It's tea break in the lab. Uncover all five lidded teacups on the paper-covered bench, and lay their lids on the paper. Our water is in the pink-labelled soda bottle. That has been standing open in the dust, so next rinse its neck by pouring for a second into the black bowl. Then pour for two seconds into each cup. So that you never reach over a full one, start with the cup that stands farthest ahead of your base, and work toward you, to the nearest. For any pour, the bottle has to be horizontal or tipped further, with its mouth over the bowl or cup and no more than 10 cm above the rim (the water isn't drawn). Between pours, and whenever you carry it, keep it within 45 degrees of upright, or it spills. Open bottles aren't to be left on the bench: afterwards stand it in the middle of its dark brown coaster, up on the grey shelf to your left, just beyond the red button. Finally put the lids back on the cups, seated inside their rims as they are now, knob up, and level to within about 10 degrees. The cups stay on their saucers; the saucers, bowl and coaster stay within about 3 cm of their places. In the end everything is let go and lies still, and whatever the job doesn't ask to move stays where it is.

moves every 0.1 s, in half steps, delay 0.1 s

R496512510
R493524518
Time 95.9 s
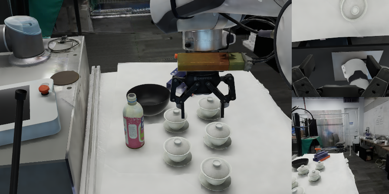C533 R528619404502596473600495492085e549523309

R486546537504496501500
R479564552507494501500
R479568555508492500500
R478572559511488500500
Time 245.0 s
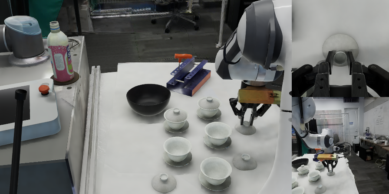C533 R581675471500600499599500487025e561549371

R501502499500500500475
R499502499500500500475
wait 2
R499486499
R499470499
R496436499
R493404496500496500490
R479388487
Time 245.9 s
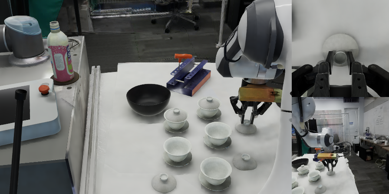C533 R581672471500600499599500487025e561548369

R465384479501492499490
R445406465501490499490
R432430452500488497490
R448460456499492496490
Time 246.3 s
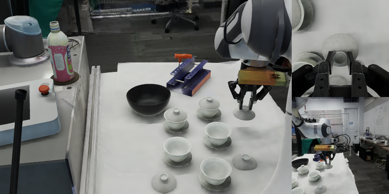C533 R576656470498600500599502490025e559541362

R445480451499492496490
R440490446499494496490
R445494451500496494490
R436496451500496494490
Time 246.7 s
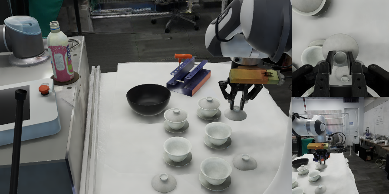C533 R566653463498600499600502495025e557536356

R435496455503496494490
R438498458506498494490
R456498470506500494490
R469508477506500494490
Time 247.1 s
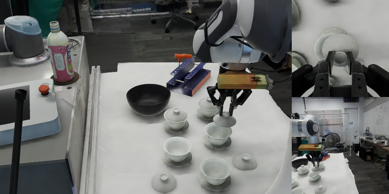C533 R556654456498600497600502498025e554534352

R479514485506502494490
R483518489506502494490
R489514494504502496490
R493512499504502496490
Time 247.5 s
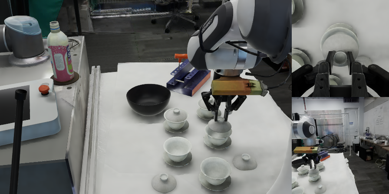C533 R552656453498600498600502499025e553533350

R497512503504502496490
R499514507506502494490
R499518510506502494490
R499520510504502496490
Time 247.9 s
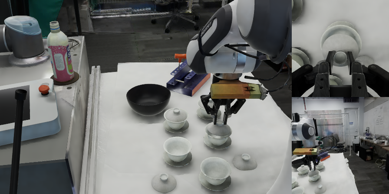C533 R552658452498600498600502499025e553533350

R497522511504502496490
R499520513504502496490
R499516516504502496490
R499512516504502496490
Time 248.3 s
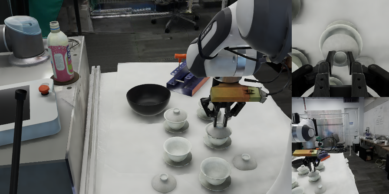C533 R552660451498600498600502499025e553533351

R499508516504502496490
R499506516504502496490
R499506516504502496490
R499506513
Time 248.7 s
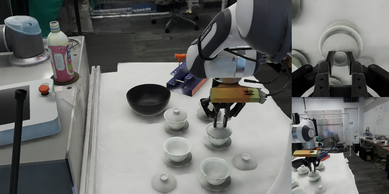C533 R552661452499600498600501499025e553533351

R499504510
R500502506
R501500504
R501498504
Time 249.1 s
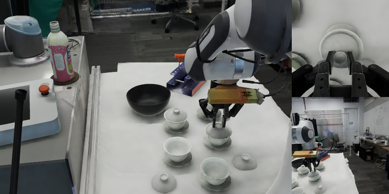C533 R552662453500600499600500498025e553534352

R503498503
R503498503
R503498503
hold
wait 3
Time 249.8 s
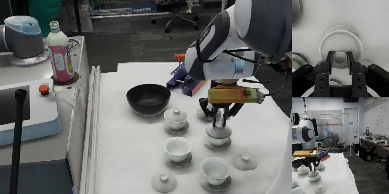C533 R552661453500600500600500498025e553534352

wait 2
R499498499500500500540
R499498499500500500540
R500486497500500500540
R500474494500500500540
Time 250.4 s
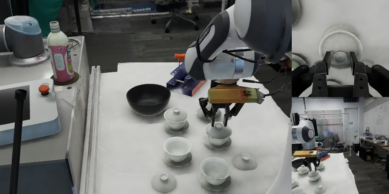C533 R552661453500600500600500498037e553534352

R504474470500502500540
R508476446499502501535
R515490419499504501527
R521506397499506501519
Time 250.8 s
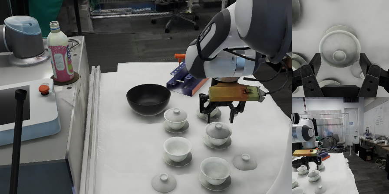C533 R553660453500600500600500497070e553533350

R524512394500506500510
R539518401503508500500
R553520409504510501500
R561520419504510501500
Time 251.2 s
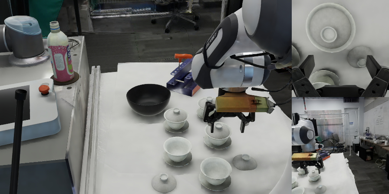C533 R557663441501600498600499494085e554530345

R561526433504508501500
R551528446
R539528457
R530526465
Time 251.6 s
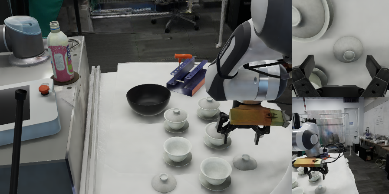C533 R566667434501600498599499489085e556529343

R520518472
R513520479
R507522484
R504524487
